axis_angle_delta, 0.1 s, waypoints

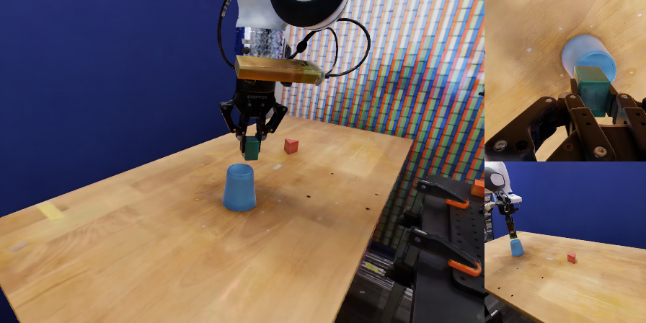R 531 187 136, 2 4 -100, 63 77 4, 28. Camera 242 600 330, 54 -73 -41, -79 -61 3

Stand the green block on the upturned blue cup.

position: 0.9 1.2 -1.6; rotation: -0.79 0.51 -0.35 2.4; gripper: 0.0
